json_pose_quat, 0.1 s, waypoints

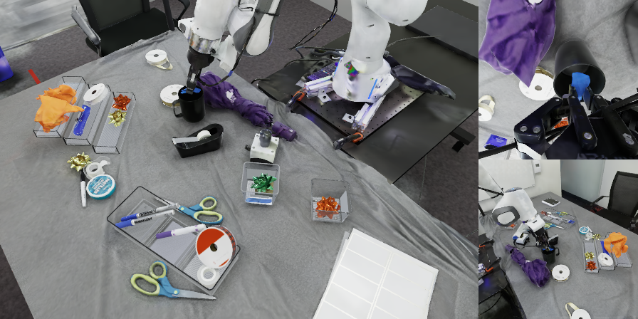R 460 -291 124, 21 -22 -95, 73 69 0, 17. Camera 898 481 852, -40 -48 -78, -77 64 0
{"arm": {"position": [0.460, -0.291, 0.124], "rotation": [0.143, 0.391, 0.907, -0.062], "gripper": 0.017}}

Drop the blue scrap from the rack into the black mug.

{"arm": {"position": [0.465, -0.292, 0.097], "rotation": [0.139, 0.391, 0.908, -0.059], "gripper": 0.000}}
